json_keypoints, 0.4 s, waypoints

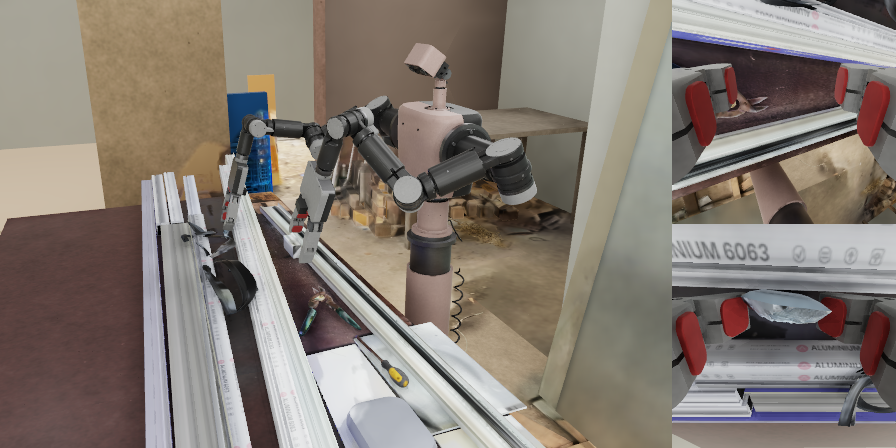R 590 -565 43, 27 -3 -96, 11 99 0, 49. L 479 75 193, 13 -41 -90, -6 -91 40, 106. Camera 946 1678 866, -32 -88 -34, -94 34 0
{"right": {"points": [558.2, -561.5, 159.0, 586.4, -599.6, 43.5, 593.8, -531.1, 43.2]}, "left": {"points": [463.3, 124.3, 301.2, 474.9, 17.8, 218.2, 483.1, 132.8, 167.4]}}

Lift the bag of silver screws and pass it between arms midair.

{"right": {"points": [558.4, -561.1, 159.2, 586.7, -599.7, 43.8, 594.2, -530.6, 43.5]}, "left": {"points": [463.5, 126.6, 300.3, 475.3, 20.5, 217.0, 483.2, 135.3, 166.6]}}
